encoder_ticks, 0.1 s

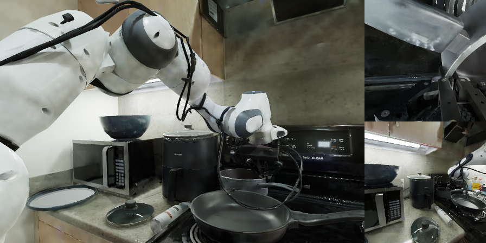R joints 4 42 -22 -84 27 142 -22, 780 -185 85, 34 -4 -94, 10 99 0, 7. Camera -26 -313 318, 85 52 0, 52 -85 -3
2089,2523,1796,1094,2357,3660,1794,7

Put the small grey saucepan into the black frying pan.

2083,2510,1799,1095,2361,3642,1791,0
